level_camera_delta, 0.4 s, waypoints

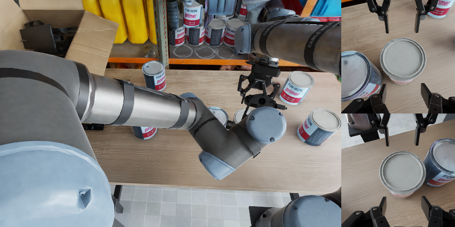R 288 633 512, -18 86 -48, -93 0 36, 66. L 239 633 387, 18 87 47, 93 0 -36, 65. Camera 754, -2 80 60, 100 3 0

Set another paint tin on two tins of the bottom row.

R502485505500500500501 L498485496500500500501
